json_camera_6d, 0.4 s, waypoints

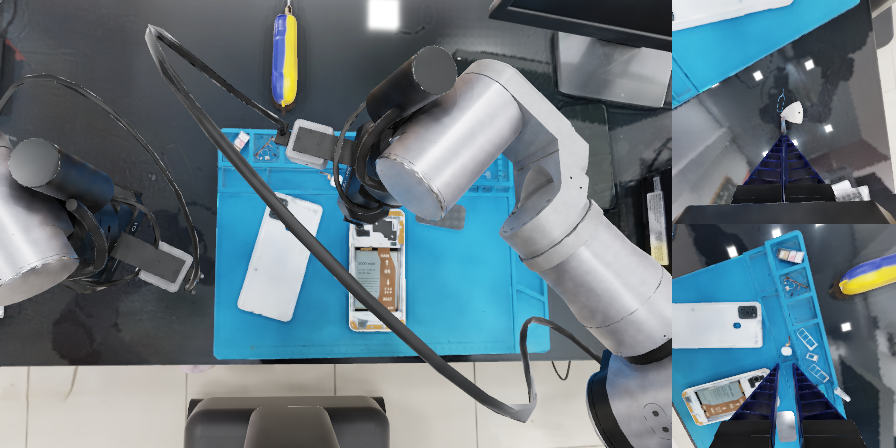R 17 -57 671, -34 3 94, 26 -96 13, 20. L -262 28 653, 0 16 99, -41 90 -15, 4. Camera 693, 11 -10 -99
{"right": {"position": [0.017, -0.057, 0.671], "rotation": [-0.902, -0.290, -0.321, 0.263, -0.956, 0.128], "gripper": 0.020}, "left": {"position": [-0.262, 0.028, 0.653], "rotation": [0.913, 0.403, -0.061, -0.408, 0.901, -0.146], "gripper": 0.004}}

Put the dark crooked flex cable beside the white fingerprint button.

{"right": {"position": [0.017, -0.057, 0.671], "rotation": [-0.901, -0.291, -0.321, 0.264, -0.956, 0.127], "gripper": 0.022}, "left": {"position": [-0.259, 0.024, 0.640], "rotation": [0.913, 0.403, -0.059, -0.408, 0.902, -0.139], "gripper": 0.001}}
